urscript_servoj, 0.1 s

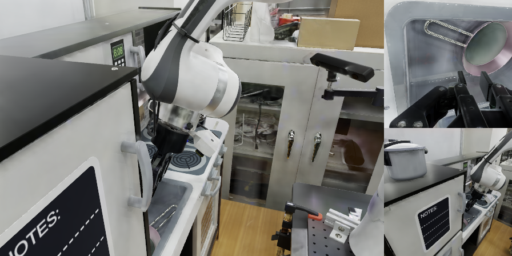R joints -24 12 29 -142 58 163 -57, 514 68 25, 26 37 -89, -13 93 34, 25. Camera 256 541 464, 28 -84 -46, -95 -31 0
servoj([-0.4110, 0.2167, 0.5033, -2.4857, 1.0199, 2.8421, -1.0002])
rq_move(182)

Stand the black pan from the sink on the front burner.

servoj([-0.3971, 0.3282, 0.5267, -2.4279, 1.0517, 2.9003, -1.0672])
rq_move(181)
